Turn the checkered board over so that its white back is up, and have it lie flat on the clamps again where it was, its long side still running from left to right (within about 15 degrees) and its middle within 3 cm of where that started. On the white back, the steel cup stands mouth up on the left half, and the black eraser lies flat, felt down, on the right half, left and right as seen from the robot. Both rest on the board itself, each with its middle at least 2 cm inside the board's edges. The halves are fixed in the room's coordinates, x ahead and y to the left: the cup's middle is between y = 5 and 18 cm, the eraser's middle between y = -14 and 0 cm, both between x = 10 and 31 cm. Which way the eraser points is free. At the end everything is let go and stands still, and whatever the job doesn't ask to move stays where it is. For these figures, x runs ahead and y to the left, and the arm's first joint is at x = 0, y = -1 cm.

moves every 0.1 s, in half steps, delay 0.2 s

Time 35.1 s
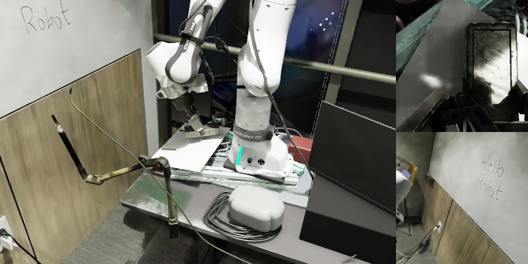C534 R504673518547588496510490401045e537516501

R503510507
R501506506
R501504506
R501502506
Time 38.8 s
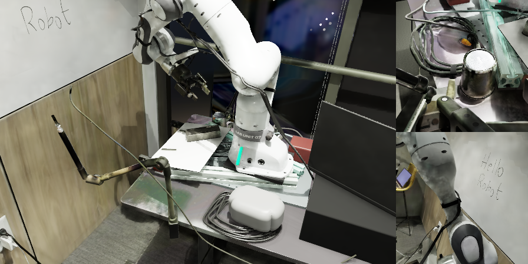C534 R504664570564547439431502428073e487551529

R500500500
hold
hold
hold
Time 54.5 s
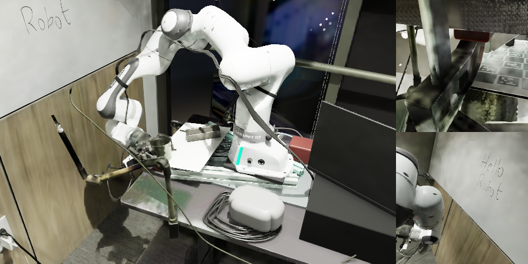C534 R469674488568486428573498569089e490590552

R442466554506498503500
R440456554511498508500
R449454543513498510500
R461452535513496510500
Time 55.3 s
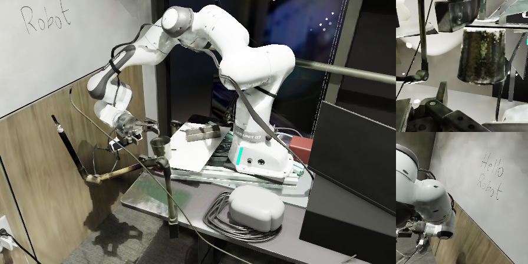C534 R456666500567495426574498568089e490588552

R502486498
R502486498
R502488498
R502490498
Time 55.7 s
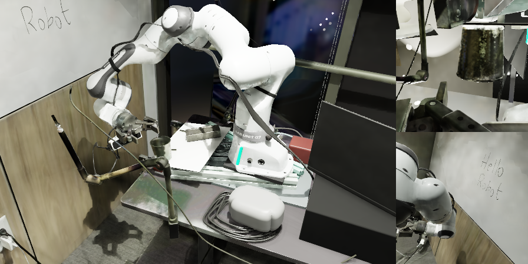C534 R457666500568495427573497568089e490587551

R502492498
R504496499
R505498497
R505500497
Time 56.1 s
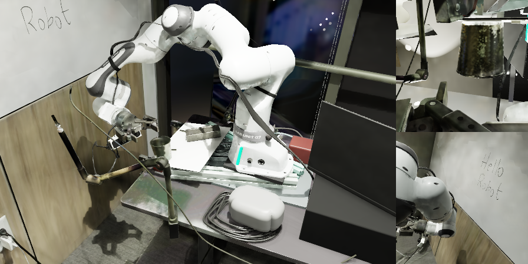C534 R456665501568495427573497568089e490586551

R503502496
hold
hold
R498504500
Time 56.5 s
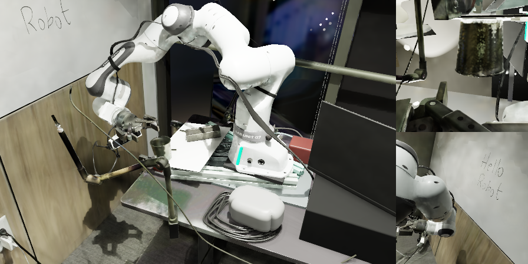C534 R457664500569495427572496569089e490585551

R498504500
R498504500
R498504500
R498504500
R498504500
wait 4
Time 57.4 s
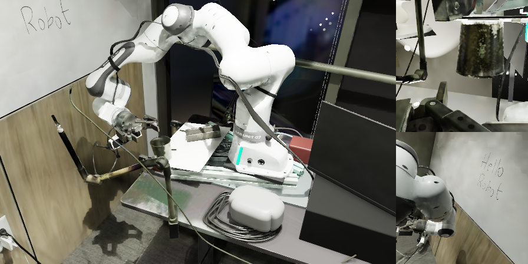C534 R457665500568495427573496569089e490585551

hold
hold
hold
hold
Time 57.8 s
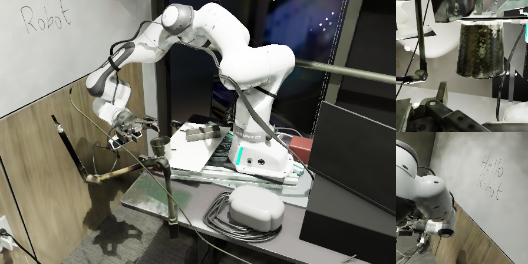C534 R457665500568495427573496569089e490585551

hold
hold
hold
hold
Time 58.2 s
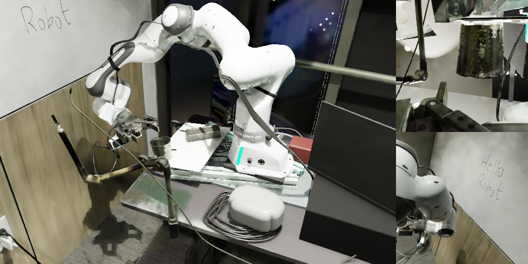C534 R457665500568495427573496569089e490585551

done
